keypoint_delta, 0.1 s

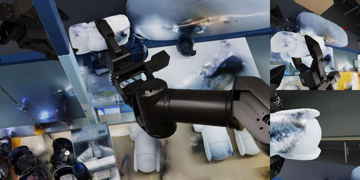R -117 670 519, -51 10 86, -2 99 -13, 88. L -167 620 465, 63 68 39, 31 24 -92, 92. Camera 1014, 0 90 43, 100 0 0

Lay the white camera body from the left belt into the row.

R501501500502542496503461506 L500499500501500495498499503
